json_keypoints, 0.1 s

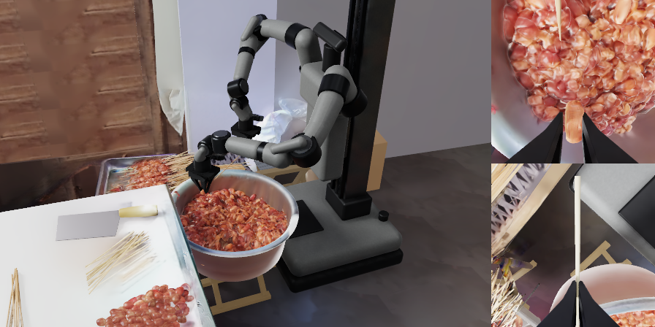R 230 -171 459, 0 0 -100, -66 75 0, 2. L 458 39 462, 0 1 -100, -64 77 1, 16. Camera 825 1505 1601, -28 -78 -56, -94 33 0
{"right": {"points": [230.0, -171.5, 579.4, 237.0, -179.1, 459.4, 222.6, -162.8, 459.4]}, "left": {"points": [459.1, 37.3, 582.0, 446.9, 52.6, 462.3, 470.0, 25.0, 461.8]}}

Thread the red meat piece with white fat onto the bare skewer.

{"right": {"points": [230.1, -171.4, 579.5, 236.6, -178.3, 459.5, 223.4, -163.3, 459.6]}, "left": {"points": [455.2, 26.3, 581.7, 444.1, 39.5, 461.7, 465.6, 13.7, 461.6]}}
